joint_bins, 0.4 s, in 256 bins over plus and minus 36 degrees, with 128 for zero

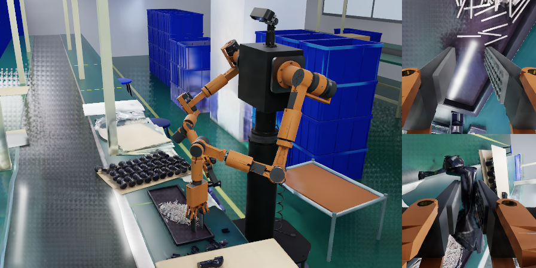R joints 147 -91 -163 -65 99 43 -129, 351 214 121, -8 88 -48, 22 48 85, 16. L joints -112 -76 124 -94 -24 105 31, 480 359 16, -1 0 -100, -92 -40 1, 32. Camera 940 1679 915, -32 -88 -34, -94 34 0

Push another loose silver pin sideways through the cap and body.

128 128 128 128 128 128 128 0 126 127 128 130 128 128 128 119
